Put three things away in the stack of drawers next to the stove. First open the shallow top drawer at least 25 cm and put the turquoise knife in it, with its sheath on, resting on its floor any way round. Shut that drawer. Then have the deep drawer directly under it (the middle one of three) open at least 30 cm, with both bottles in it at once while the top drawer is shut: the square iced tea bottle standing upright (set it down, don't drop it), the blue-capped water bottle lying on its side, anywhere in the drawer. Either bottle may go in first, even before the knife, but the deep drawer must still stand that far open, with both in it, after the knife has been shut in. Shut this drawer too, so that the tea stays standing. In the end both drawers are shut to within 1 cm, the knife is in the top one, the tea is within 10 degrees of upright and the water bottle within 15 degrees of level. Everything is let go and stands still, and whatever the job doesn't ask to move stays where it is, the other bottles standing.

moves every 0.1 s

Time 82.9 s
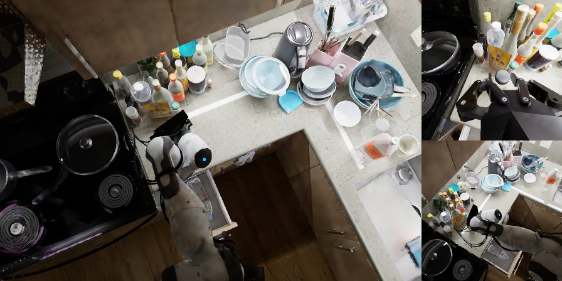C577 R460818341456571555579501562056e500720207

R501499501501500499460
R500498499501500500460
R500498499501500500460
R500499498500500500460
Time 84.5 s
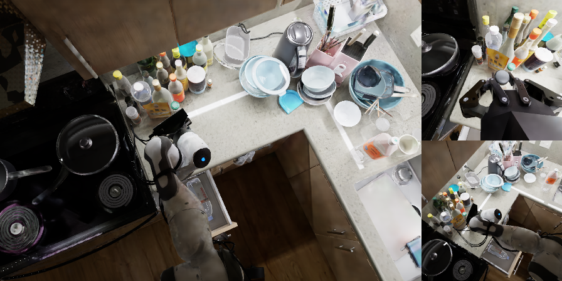C577 R461813342458571557579498561040e499718206

R499469495
R499480494
R500487494
R500489495
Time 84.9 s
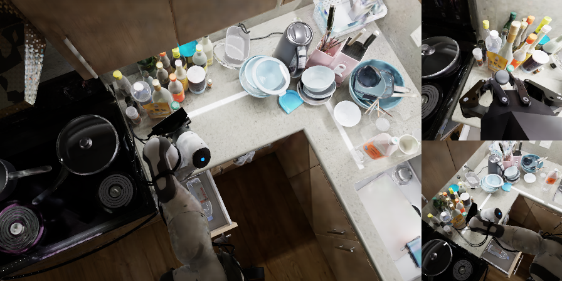C577 R460810342458571557579498561040e499716204

R500488496
R499487497
R499489498
R499493498
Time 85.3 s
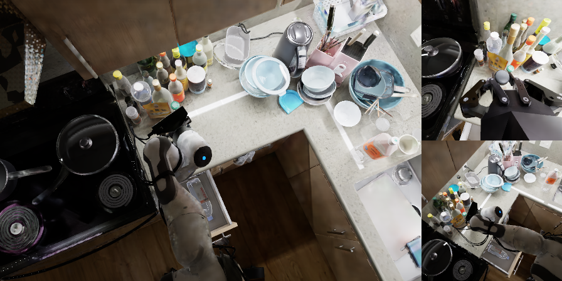C577 R460807341457571556579500561040e499714203

hold
R500503500
R500504501
R500503502
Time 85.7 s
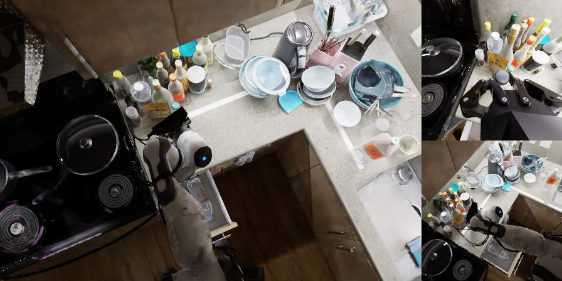C577 R460806340457571555579500562040e500713203

R500501503
R500501503
R500501503
R499501503
R499501503
R499501503
R502501492501498500490
R504501480501497500490
R507500466501495500490
R511498453501494501490
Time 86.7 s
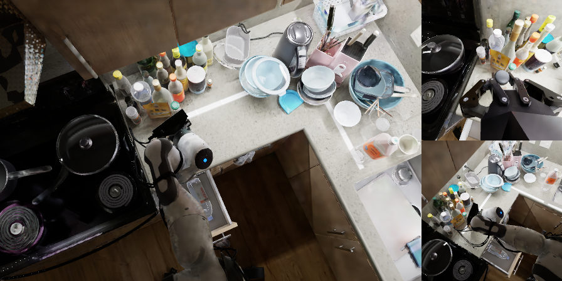C577 R461809337455572554577501564040e501712202

R513493446501494500490
R515490441501493500490
R514489438501493500490
R513490435501493500490
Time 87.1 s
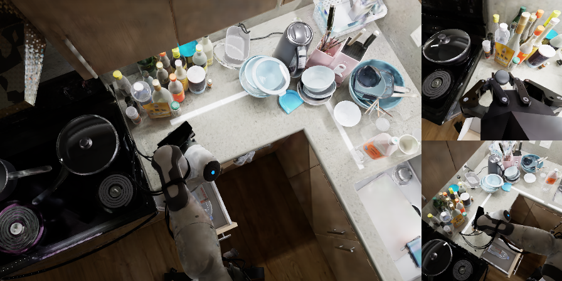C577 R464809324452571551574501567040e505704197

R509491447501494500490
R509491446501493500490
R508491445501492500490
R509491441502492501490
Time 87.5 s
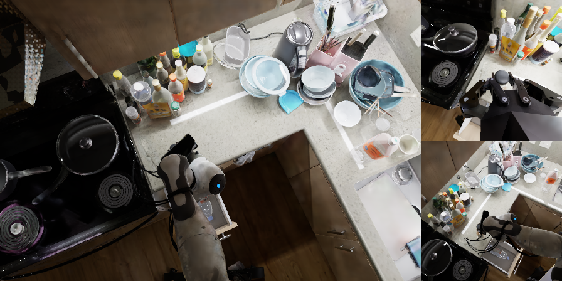C577 R467809312450572548570500571040e508697190

R508490451502494501490
R509489450502494501490
R509489448502493501490
R509490443502492501490
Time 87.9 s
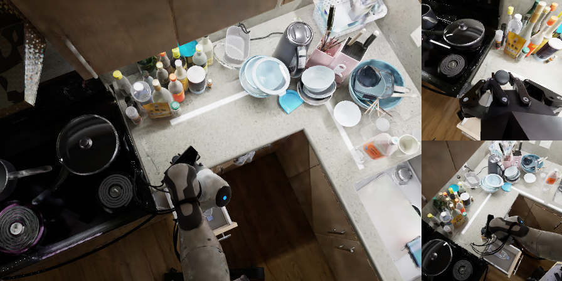C577 R469809302448572546567501574040e509692184

R508490452502494501490
R508493451502493501490
R507496450502492501490
R507499446503490502490
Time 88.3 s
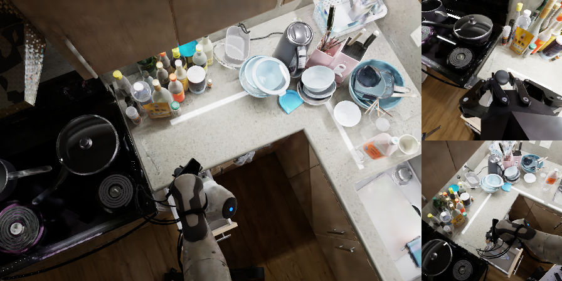C577 R472810288445573541561501579040e511688177

R506498456503492501490
R505505458503491501490
R503511460503489501490
R501518459503487502490
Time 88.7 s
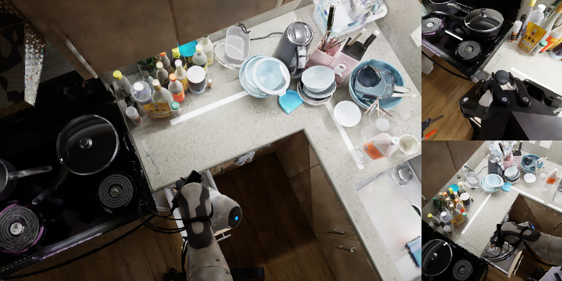C577 R473815276441573535553501585040e511686173

R502514468503490502490
R501520474503489502490
R498526480503488502490
R496535482503486502490
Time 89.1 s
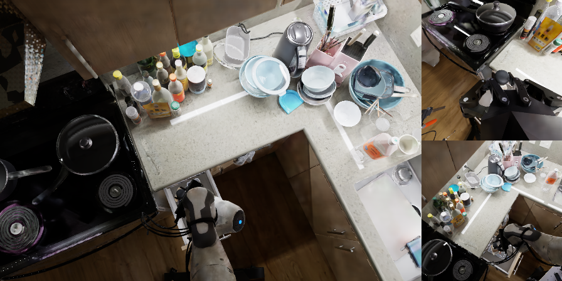C577 R473822268437573529543501590040e512687175

R497530487503489502490
R496535490502489502490
R495537495503488502490
R493541497503486502490
